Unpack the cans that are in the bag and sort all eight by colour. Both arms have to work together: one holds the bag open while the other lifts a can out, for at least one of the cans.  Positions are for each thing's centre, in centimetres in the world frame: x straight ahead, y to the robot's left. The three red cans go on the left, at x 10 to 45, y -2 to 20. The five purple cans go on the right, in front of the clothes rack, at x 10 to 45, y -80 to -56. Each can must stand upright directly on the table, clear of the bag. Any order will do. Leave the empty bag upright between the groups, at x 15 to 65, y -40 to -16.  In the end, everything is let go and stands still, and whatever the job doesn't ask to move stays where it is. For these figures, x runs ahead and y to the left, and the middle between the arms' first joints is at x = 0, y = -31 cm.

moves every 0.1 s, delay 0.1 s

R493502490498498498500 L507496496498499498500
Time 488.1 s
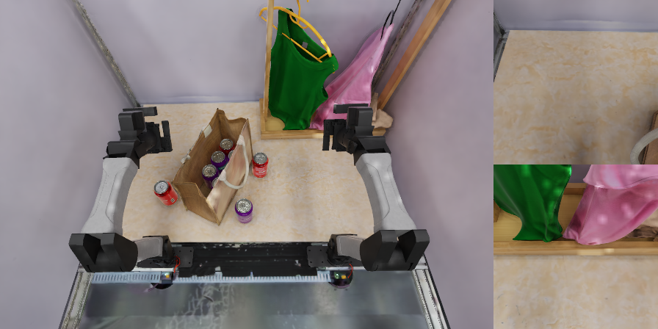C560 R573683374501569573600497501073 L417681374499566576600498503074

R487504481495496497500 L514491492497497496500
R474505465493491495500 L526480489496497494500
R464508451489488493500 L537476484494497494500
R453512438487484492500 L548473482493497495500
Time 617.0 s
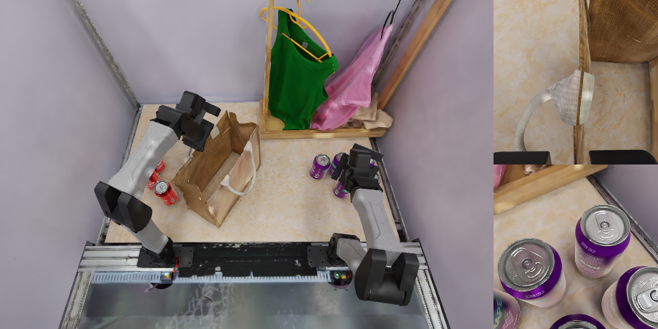C560 R590712354535571561587499451074 L453684371519590540587504452003

R479465464483484505500 L516472505507496497498
R481461465482478506500 L515473506508496496498
R484460466482474507500 L512473507509496495498
R490470471484479506500 L506473508509496495498
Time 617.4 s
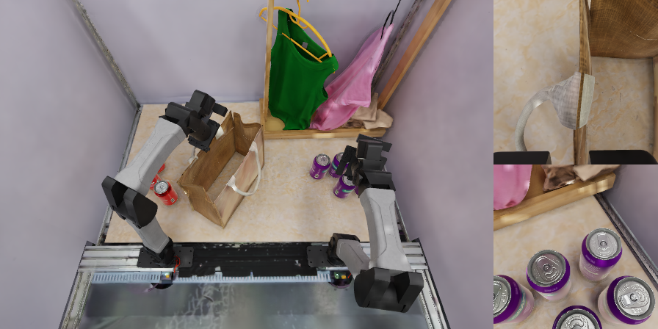C560 R588694350529571564592498460074 L457684370515591538588505452003

R491482477486484506500 L504473508509496494498
R488503481485488506500 L503473509509497494498
R487514482485491507500 L503473509510497494498
R487516484487493506500 L503473509510497494498
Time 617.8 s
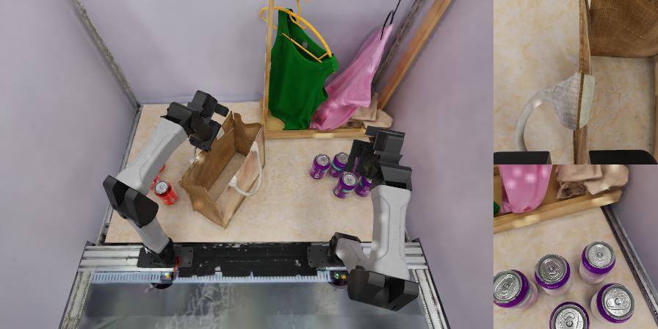C560 R590683348523573565595496471074 L458684370514591538588506453003

R488513487489495506500 L503473509510497494498
R489511489490496506500 L503474509509498494498
R490511490491496506500 L502477508508498495498
R491509491492497505500 L500484506506499496498
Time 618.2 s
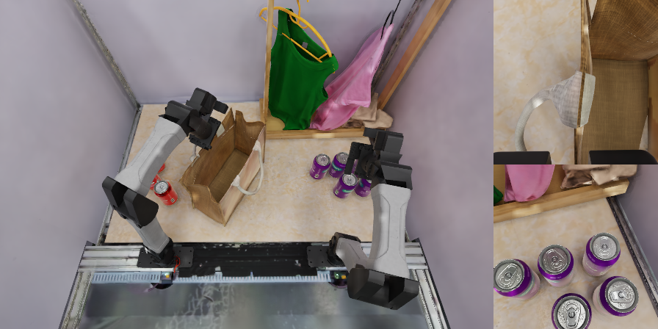C560 R589684346519576562596497474074 L459680371516590542589505455003

R494506492494498503500 L499490503504499498498
R496503494496499502500 L499493502503499498498
R498501497 L500493502503500498498
L499494502503500498498
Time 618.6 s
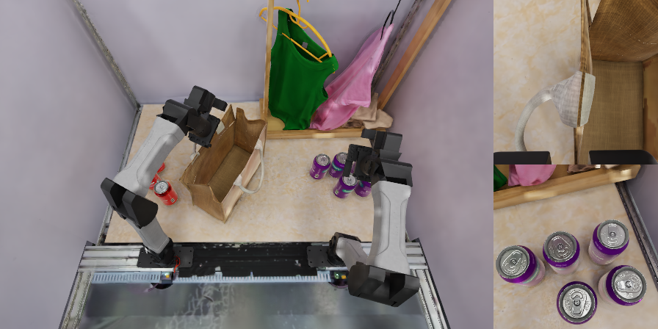C560 R587686344515580558597499476074 L459678371517588544589505455003

L501496502
L501499503
L501502504
L501503503
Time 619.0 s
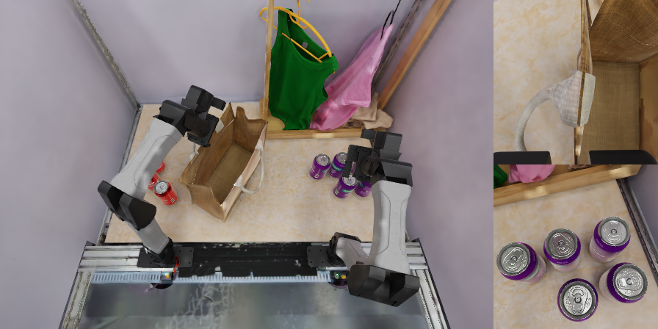C560 R586686344514581557597499476074 L459676371518587546589505455003

L501503503
L500503501
L500504500
L500504500
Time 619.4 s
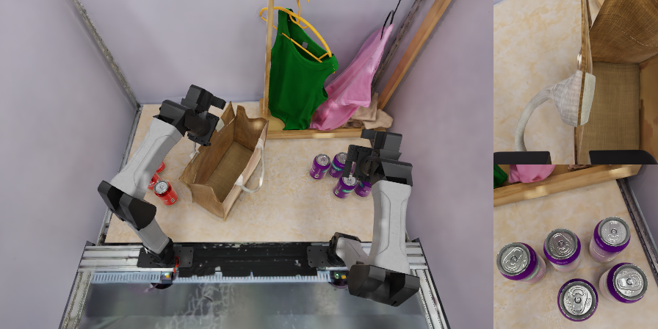C560 R586686344514581557597499476074 L459676372519586547589505456003

L500504499
L500504499
L500504499
L500503499
L500503499
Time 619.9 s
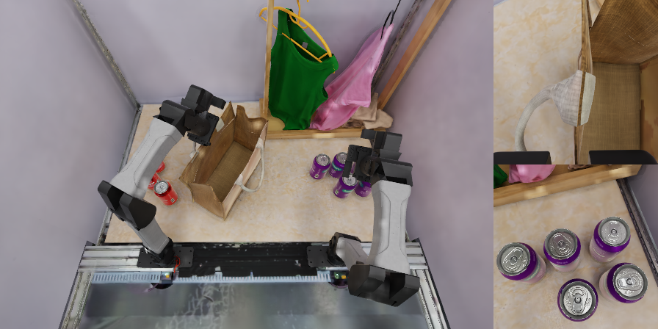C560 R586686344514581557597499476074 L459676372519586547590505456003

L499502499
L499502499
L497506500
L495509501
L493512502
L493509504
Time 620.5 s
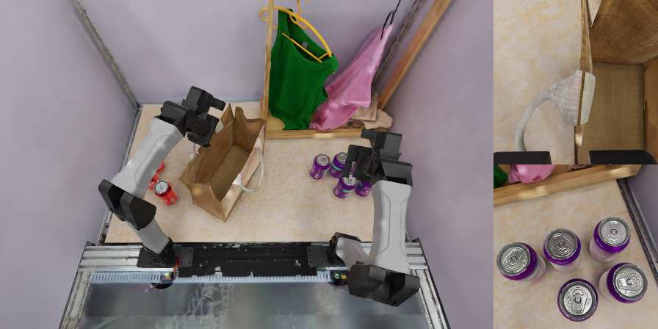C560 R586686344514581557597499476074 L458679372517588545590505456003

L495505504
L497501504503502498498
L499497503504502498498
L501496502503502498498
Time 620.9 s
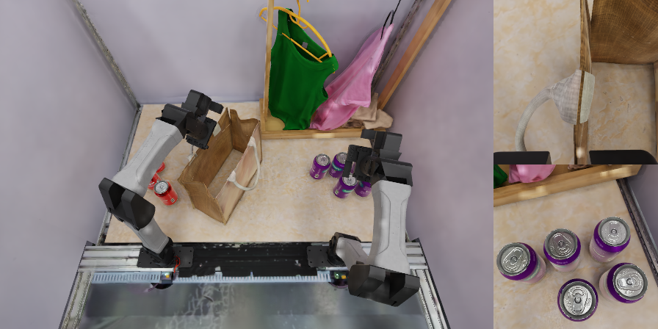C560 R586686344514581557597499476074 L455684373515588544590506457003

L501496501503502498498
L501496501502502498498
L501496500502502498540
L501496500501501498540
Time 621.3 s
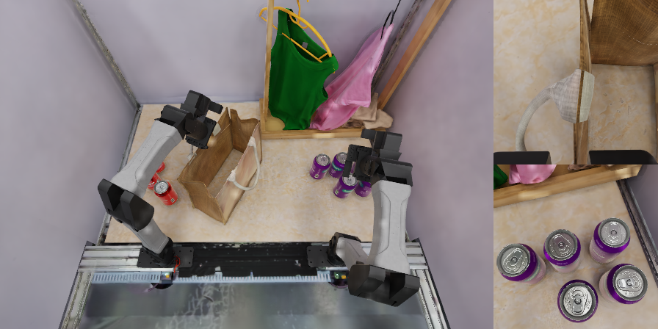C560 R587686344515581558597499476074 L455684373516588545590506457006

L501496499501501499535
L501497498500501499514
L501497497
L500498498
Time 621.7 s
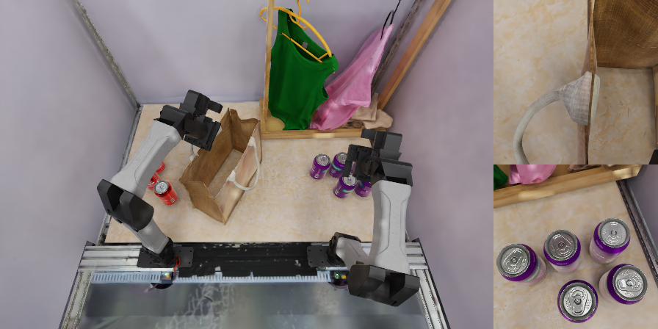C560 R587686344515580558597499476074 L455683374517587546590506456046

L500499498
L500500498500500500507
L499500499500500500507
hold
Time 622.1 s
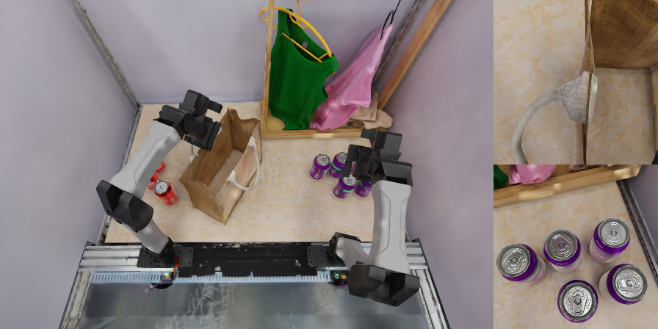C560 R587686344515580558597499476074 L456683374518587546590505456050

hold
L500502499
L500502499
L499490498
L498477496
L497466494500500500508
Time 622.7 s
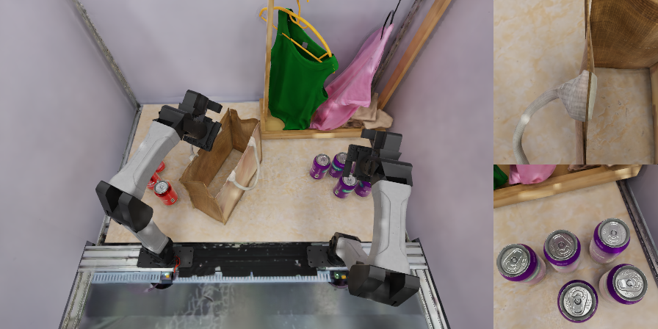C560 R587686344515580558597499476074 L455681373518586547590505456052

L496462493499500501508
L495470490495500503500
L494479488492500504500
L484495491491496504500
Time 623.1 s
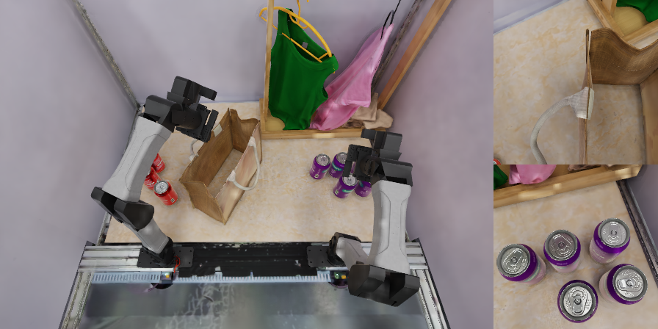C560 R587686344515580558597499476074 L456665374522581554590505456060

L474505494492493502500
L461509498495487499508
L454505501499484497508
L453498501504483494508
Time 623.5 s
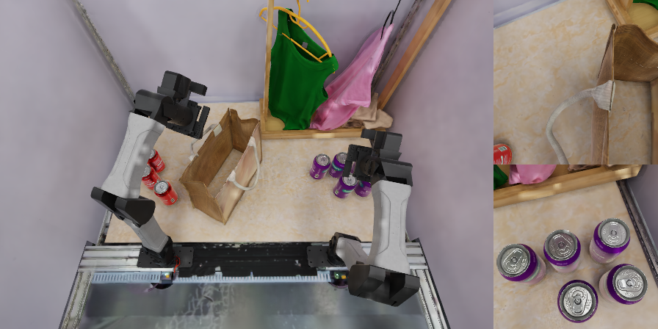C560 R587686344515580558597499476074 L447665373516584552593504464066

L456489506510482492500
L466489508511485492506
L476491509510488493500
L491495510506493495500
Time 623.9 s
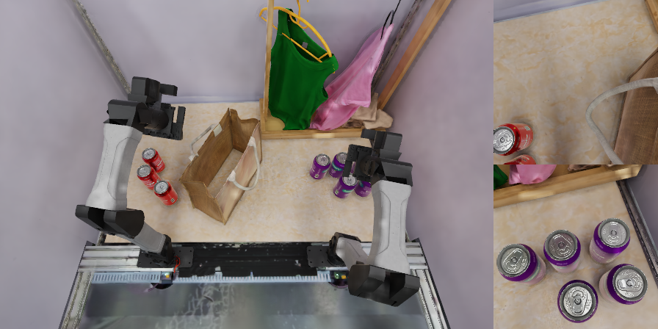C560 R587686344515580558597499476074 L431664371510580559598502482073

L500498509504496496500
L504499508502498497500
L503500506501498497500
L503500505501498498500
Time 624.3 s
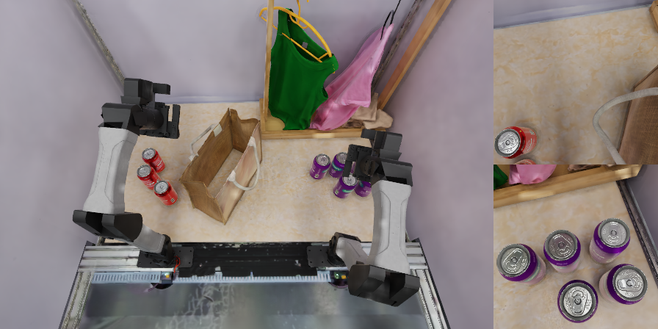C560 R587686344515580558597499476074 L429663372509578562599500485074

L503500505501498498500
L502500504
L502501503
L501502502
